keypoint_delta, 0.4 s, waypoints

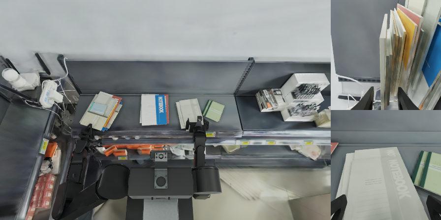R 233 1151 590, 1 36 93, 100 0 0, 99. L -447 1142 529, 17 -1 98, 0 100 1, 29. Camera 1238, 2 87 50, 100 -3 0

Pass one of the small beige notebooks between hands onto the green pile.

R498498501505500500496500500 L500500500500471500500529501
